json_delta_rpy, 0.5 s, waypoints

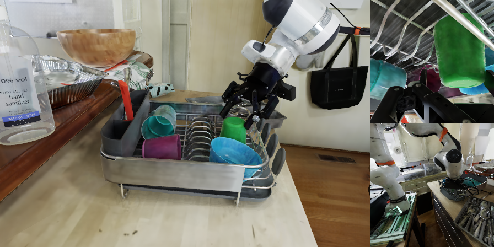R 523 45 130, 32 62 -71, -88 47 0, 74. Camera 422 630 405, 33 -83 -44, -92 -39 4

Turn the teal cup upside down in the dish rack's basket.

{"arm": {"position": {"x": 9.2, "y": -23.2, "z": 57.9}, "rotation": {"roll": 5.8, "pitch": 25.0, "yaw": -24.6}}}
